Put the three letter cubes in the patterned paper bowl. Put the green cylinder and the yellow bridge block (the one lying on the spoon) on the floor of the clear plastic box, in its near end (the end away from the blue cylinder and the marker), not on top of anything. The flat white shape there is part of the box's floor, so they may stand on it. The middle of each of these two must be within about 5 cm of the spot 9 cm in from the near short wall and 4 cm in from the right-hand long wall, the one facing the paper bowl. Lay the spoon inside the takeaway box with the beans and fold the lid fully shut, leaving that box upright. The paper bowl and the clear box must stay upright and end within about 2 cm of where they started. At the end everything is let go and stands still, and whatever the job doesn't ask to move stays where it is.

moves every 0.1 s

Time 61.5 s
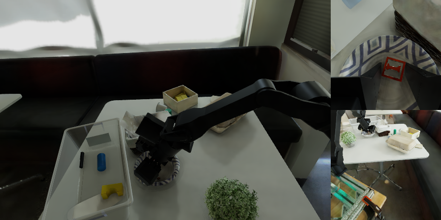C534 R480623355457584532553495584035

R500503499
R500502499500500499514
R500502500500500499509
hold
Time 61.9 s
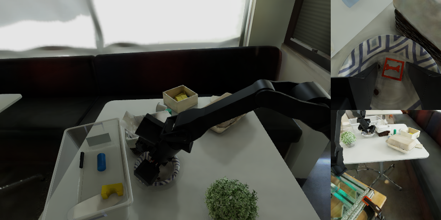C534 R480624355457585532553495584044

hold
hold
hold
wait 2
R501493499
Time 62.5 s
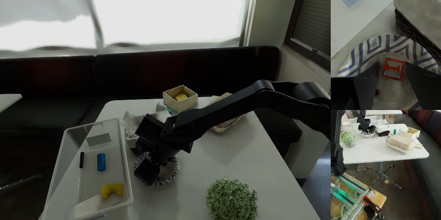C534 R480624355457585532553495584043

R502486500
R504475501500497499500
R506469502499494497500
R514463514498492496509
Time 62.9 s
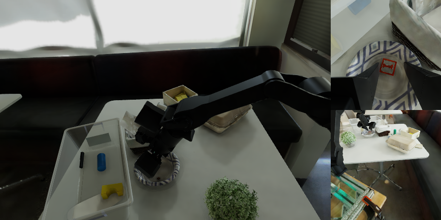C534 R482614356458586529549494587045

R520461524498492496509
R524461532498492497505
R525462533499492498500
R525464533499492499500
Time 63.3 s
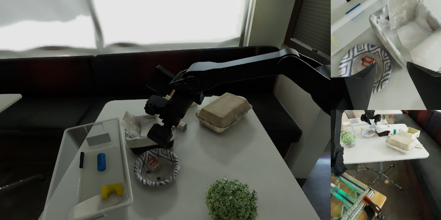C534 R491599369459588522539496592053

R525464534499492500500
R522469530499492501500
R519473525499492501500
R509486512499495500500
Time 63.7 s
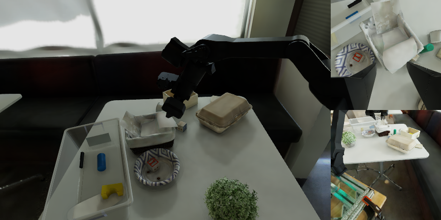C534 R499587380456588515530498595053

R503496504
R499502499
hold
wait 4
R506514516
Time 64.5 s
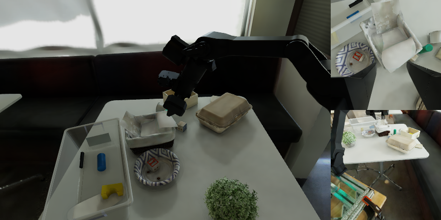C534 R499587381456588514529499596053

R524546551501497501500
R543572574501494502500
R543564561501495502500
R522529527
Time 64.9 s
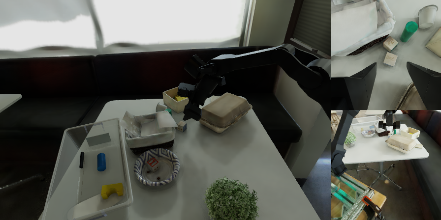C534 R513609403453588512524499597053

R503504503
R498498498
hold
hold
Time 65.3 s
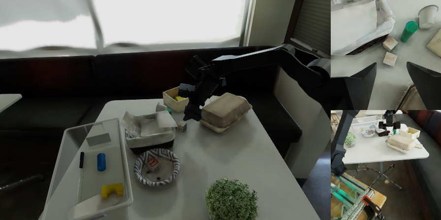C534 R513610403452587512523499597053

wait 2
R498505501
R496511502
R495514502500499500500
R495515501
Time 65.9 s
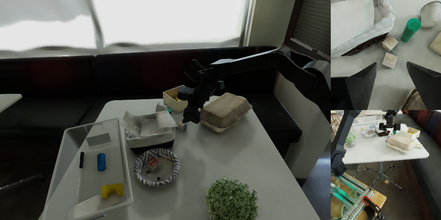C534 R512614404452587512523499597053

R495514502
R495514502
R495514501500499499500
R495514501
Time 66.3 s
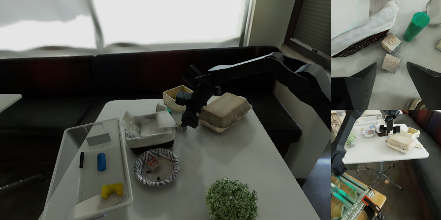C534 R510619404452587511522500597053

R495513502
R495514502
R496510501
R497508501
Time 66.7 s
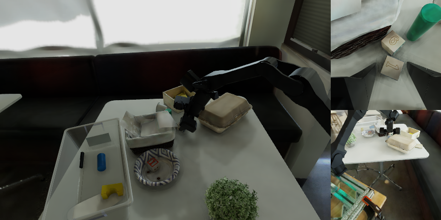C534 R508624405453587511522499598053

R498504500
R499503501
R500502501500500500495
R499500500500499500495
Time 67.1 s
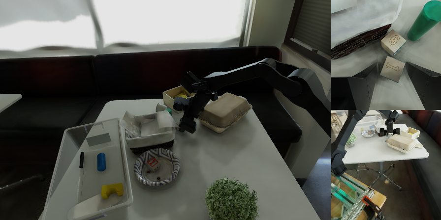C534 R508625405453587511522499598047

R500500500500499500495
R500500500500500500495
R500501499500500500495
R500500500500500500495
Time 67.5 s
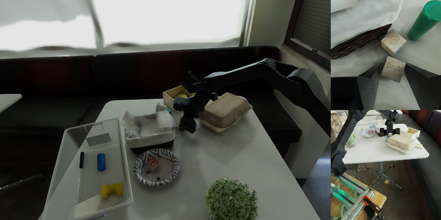C534 R508625405452587511522500598039

R500500500500500500495
R500500500500500500495
R500500500500500500495
R500500500500500500495
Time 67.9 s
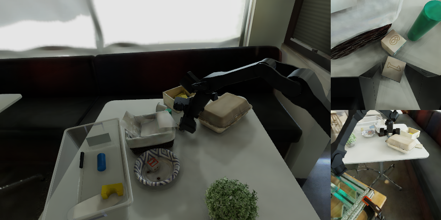C534 R508625405452587511522500598037

R500500500500500500495
R502493500500500500507
R504487499
R506480490500498500500
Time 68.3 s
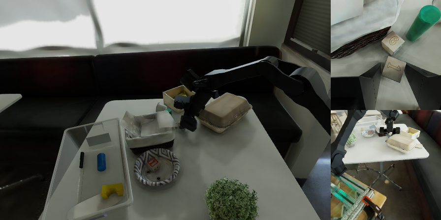C534 R509622404453587511522500598036

R506476481500496500500
R506471468500495500500
R506467461500495500500
R506466456500494500500
